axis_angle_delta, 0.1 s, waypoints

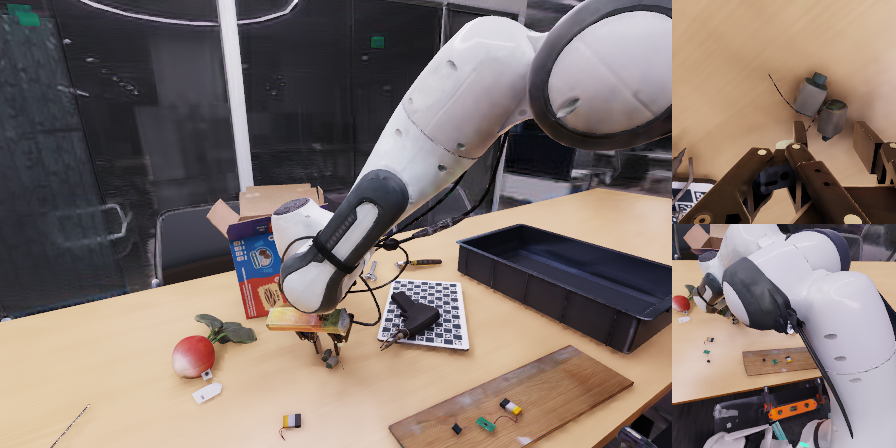R 630 217 19, 3 -19 -98, 69 72 -12, 41. Camera 106 480 506, 83 -46 -32, -49 -87 -2

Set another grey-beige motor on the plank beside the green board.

position: -0.2 0.0 0.1; gripper: 4.2
